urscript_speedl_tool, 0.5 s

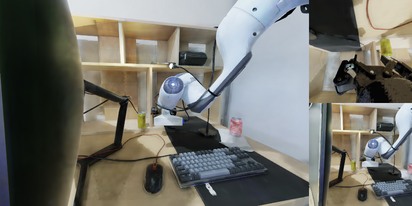R 50 189 658, -4 56 83, -100 -4 -2, 90. Camera 338, 0 16 99, 100 0 0

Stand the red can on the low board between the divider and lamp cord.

speedl(in_tool([0.016, -0.234, -0.056, 0.35, 0.17, 0.25]), a=5)
rq_move(0)
